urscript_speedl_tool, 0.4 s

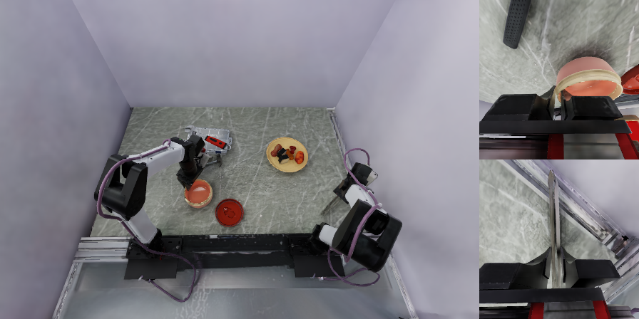R 465 833 333, 45 82 36, 63 -1 -77, 19. L -200 817 357, -1 100 -1, 85 0 -53, 10. Camera 857, 2 85 52, 100 -2 0

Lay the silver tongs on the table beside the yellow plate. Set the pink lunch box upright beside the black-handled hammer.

speedl(in_tool([0.036, -0.010, -0.083, -0.01, -0.01, 0.01]), a=5) # right
rq_move(220) # right
speedl(in_tool([0.018, 0.009, -0.078, 0.00, -0.01, 0.00]), a=5) # left
rq_move(248) # left
